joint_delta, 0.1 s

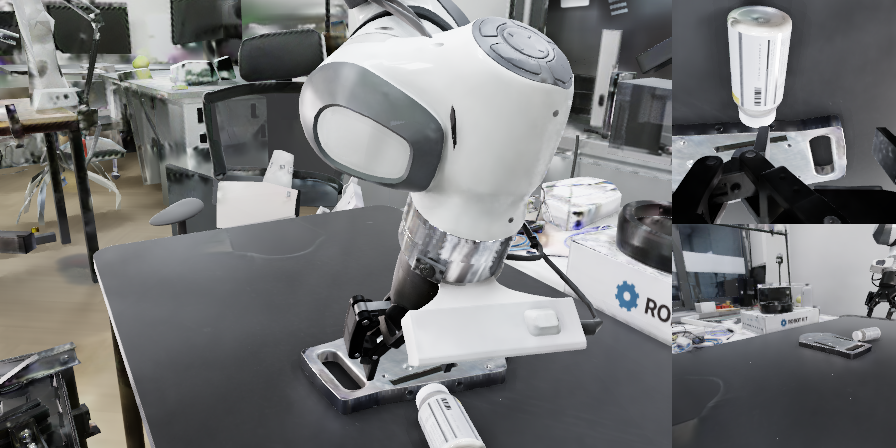R joints -20 14 -1 -137 40 139 -128, 463 -107 105, 8 39 -92, -96 27 3, 76. Camera 140 -528 438, 47 82 -33, 87 -50 0

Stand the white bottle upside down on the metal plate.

R421578494588583429403511
